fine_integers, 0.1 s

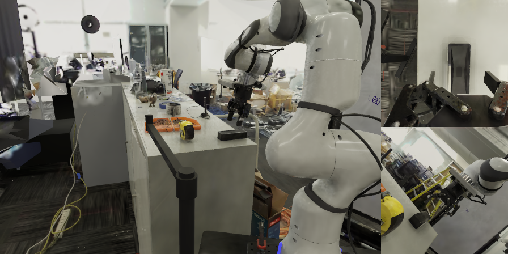R 568 200 69, -13 24 -96, 90 44 -1, 87. Camera -600 208 411, 94 15 -30, 15 -99 0
56785,20010,6932,-15245,-24541,-2013,8729

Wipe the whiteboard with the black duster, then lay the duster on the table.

57005,20253,4183,-15255,-24621,-2106,8729
